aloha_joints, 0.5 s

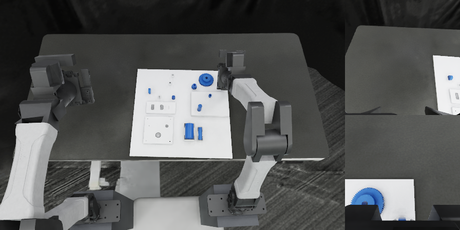R joints -1 112 71 -10 2 3, 461 -262 29, 63 -5 -78, -8 -100 0, 23. L joints 0 73 72 -41 0 -1, 339 249 225, 74 0 -67, 1 -100 1, 74. Camera -39 -22 909, 39 -2 -92, -5 -100 1
[-0.002, 1.271, 1.250, -0.714, -0.005, -0.015, 0.99, -0.012, 1.948, 1.237, -0.179, 0.036, 0.048, 0.32]

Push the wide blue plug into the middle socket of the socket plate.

[-0.002, 1.271, 1.250, -0.714, -0.005, -0.015, 0.99, -0.011, 1.922, 1.269, -0.235, 0.036, 0.048, 0.00]
